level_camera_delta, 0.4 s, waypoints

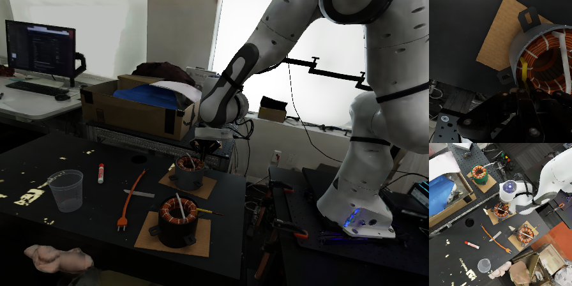R 22 451 761, -1 100 8, -99 0 -16, 6. Camera 572, 7 44 90, 99 -16 0

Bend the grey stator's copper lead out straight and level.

R512499498502546500494
